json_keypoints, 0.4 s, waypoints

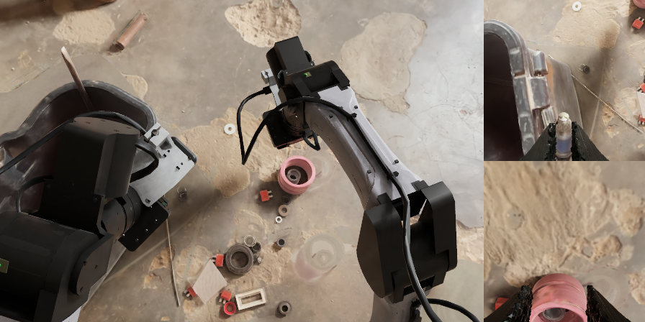R 422 -162 95, 12 2 -99, 16 -99 0, 39. L 302 90 328, 45 -15 -88, -77 -57 -30, 13. Camera 130 -11 877, 31 -6 -95, -20 -98 0
{"right": {"points": [406.9, -164.2, 214.0, 417.2, -132.6, 95.0, 426.4, -190.8, 94.9]}, "left": {"points": [247.9, 108.3, 433.7, 289.7, 80.8, 323.4, 314.9, 99.6, 333.2]}}

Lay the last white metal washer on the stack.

{"right": {"points": [469.8, -66.7, 168.1, 475.7, -32.5, 49.4, 495.4, -89.3, 49.2]}, "left": {"points": [286.3, 205.9, 456.8, 349.0, 202.2, 354.1, 359.9, 216.9, 362.1]}}
